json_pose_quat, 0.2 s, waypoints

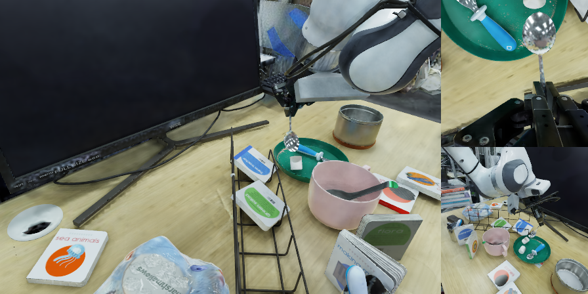R 669 -83 131, 35 -26 -90, 61 80 0, 9. Camera 351 502 432, 57 -62 -54, -72 -69 3
{"arm": {"position": [0.669, -0.083, 0.131], "rotation": [0.213, 0.312, 0.923, -0.071], "gripper": 0.009}}

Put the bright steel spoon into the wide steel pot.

{"arm": {"position": [0.668, -0.087, 0.190], "rotation": [0.212, 0.305, 0.926, -0.072], "gripper": 0.000}}
